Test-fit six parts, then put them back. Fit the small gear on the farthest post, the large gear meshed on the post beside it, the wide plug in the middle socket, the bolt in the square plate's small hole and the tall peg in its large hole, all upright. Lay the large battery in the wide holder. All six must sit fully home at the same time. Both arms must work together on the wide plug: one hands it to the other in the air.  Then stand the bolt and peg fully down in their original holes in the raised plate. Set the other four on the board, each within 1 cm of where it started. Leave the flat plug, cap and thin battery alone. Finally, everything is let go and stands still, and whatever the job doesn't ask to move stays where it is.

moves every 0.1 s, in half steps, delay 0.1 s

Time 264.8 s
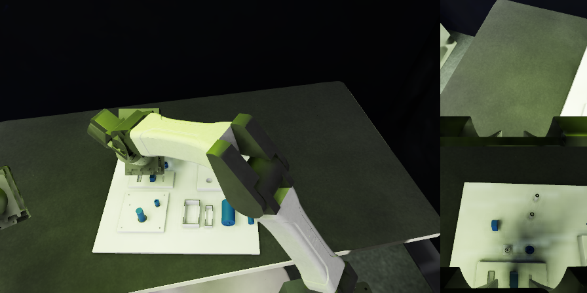C549 R455666368500582557600499502043 L401637321468576556587500549031

R500522500
R500518500
R500512500
R503508499
R503504499
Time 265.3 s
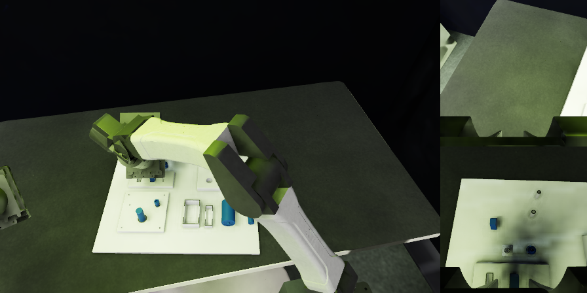C549 R455668368500582558600499502043 L401637321468576556587500549031

R503504499
hold
hold
hold
hold
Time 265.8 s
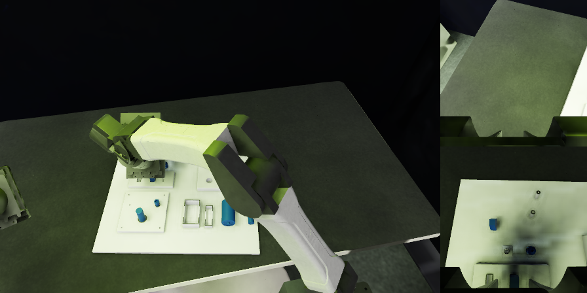C549 R455668368500581558600499500043 L401637321468576556587500549031

R501502496
R503502499
R503504499
R503502499
R501502496
